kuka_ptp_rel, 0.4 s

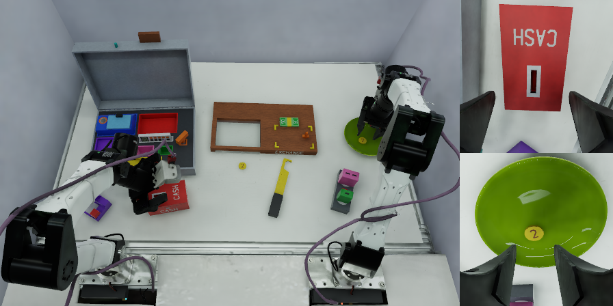R joints -17 132 108 -55 0 3, 437 -441 48, 16 -6 -98, -34 -94 0, 44. L joints -8 71 37 -43 28 65, 202 228 77, 13 -49 -86, -97 -24 0, 88. Camera -166 6 976, 49 0 -87, 1 -100 0

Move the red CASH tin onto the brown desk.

R: GRIP(43.6)
L: PTP_REL {A1 -0.01, A2 0.03, A3 -0.15, A4 0.12, A5 -0.05, A6 -0.18}
L: GRIP(87.8)
